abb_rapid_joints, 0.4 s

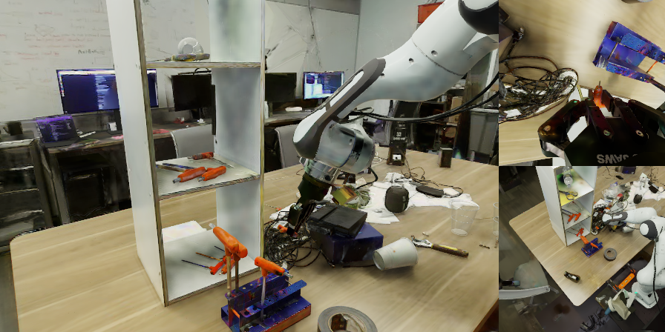R joints -40 39 25 -107 12 148 -51, 653 -130 170, 21 29 -93, -36 91 20, 17. Camera 80 428 596, 78 -56 -29, -58 -81 -1
MoveAbsJ [-39.6,38.8,25.3,-107.4,12.2,148.3,-51.1], vmax, fine, tool0;
g_MoveTo 17.4;

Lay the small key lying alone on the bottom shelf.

MoveAbsJ [-41.0,45.5,30.4,-108.0,36.7,158.9,-28.8], vmax, fine, tool0;
g_MoveTo 0.3;
